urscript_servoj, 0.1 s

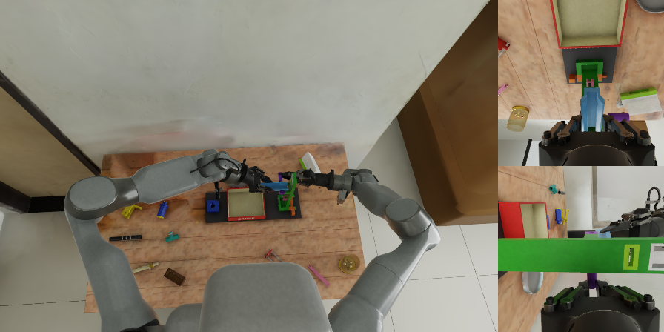R joints 21 43 -113 57 -41 39 76, 547 -165 176, 21 97 -8, -1 8 100, 13. L joints 140 66 -90 -88 104 -16 -29, 491 -122 198, 1 -67 -74, 100 2 0, 30. Camera 48 -18 1272, 44 -2 -90, -4 -100 0
servoj([0.3733, 0.7565, -1.9682, 0.9990, -0.7175, 0.6813, 1.3211]) # right
rq_move(218) # right
servoj([2.4493, 1.1540, -1.5624, -1.5324, 1.8128, -0.2785, -0.5032]) # left
rq_move(170) # left

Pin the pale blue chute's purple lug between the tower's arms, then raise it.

servoj([0.3788, 0.7475, -1.9716, 1.0166, -0.7228, 0.6770, 1.3184]) # right
rq_move(255) # right
rq_move(255) # left
